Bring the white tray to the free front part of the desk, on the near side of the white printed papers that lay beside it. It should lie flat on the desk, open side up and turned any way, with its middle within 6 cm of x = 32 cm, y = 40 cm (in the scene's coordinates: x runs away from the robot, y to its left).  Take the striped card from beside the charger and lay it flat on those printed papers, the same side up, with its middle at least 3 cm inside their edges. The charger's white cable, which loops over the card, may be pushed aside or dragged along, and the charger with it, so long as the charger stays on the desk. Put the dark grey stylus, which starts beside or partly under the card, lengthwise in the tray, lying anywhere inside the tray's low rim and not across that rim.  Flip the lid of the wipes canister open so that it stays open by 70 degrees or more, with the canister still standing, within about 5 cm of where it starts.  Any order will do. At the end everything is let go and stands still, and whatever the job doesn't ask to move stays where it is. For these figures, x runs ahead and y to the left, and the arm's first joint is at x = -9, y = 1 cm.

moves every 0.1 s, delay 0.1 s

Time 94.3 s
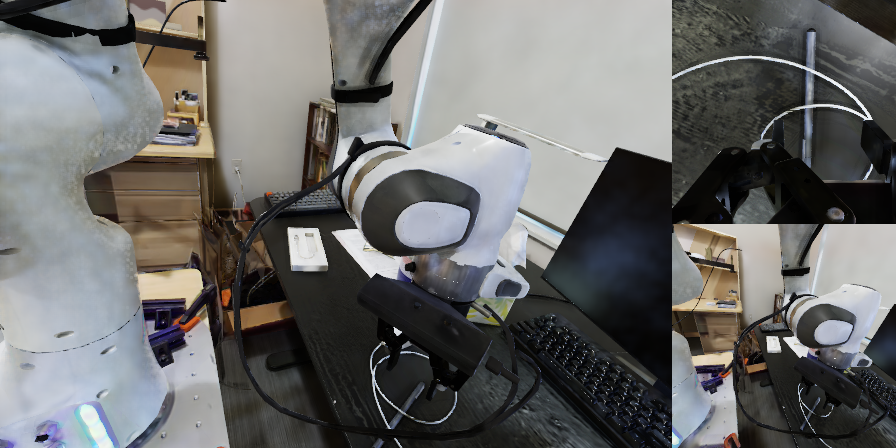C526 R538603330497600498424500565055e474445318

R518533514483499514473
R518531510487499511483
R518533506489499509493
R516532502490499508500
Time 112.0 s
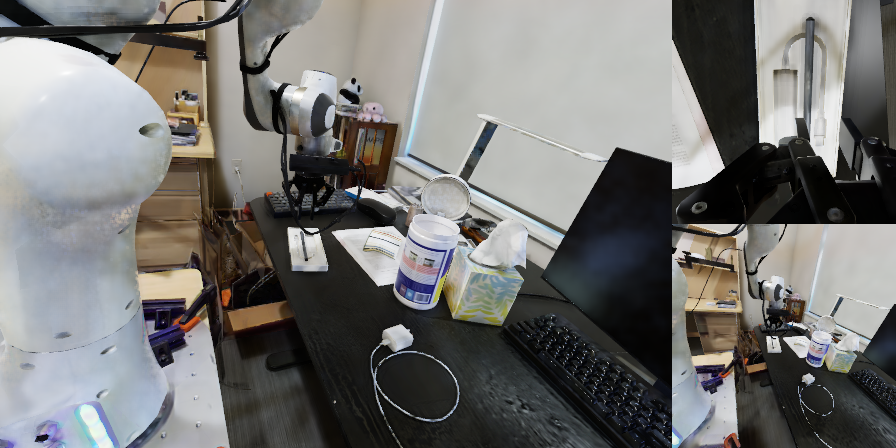C526 R490597447500600500402500482029e466456360

R500501501
R500501501
R501501502
R501501502
done
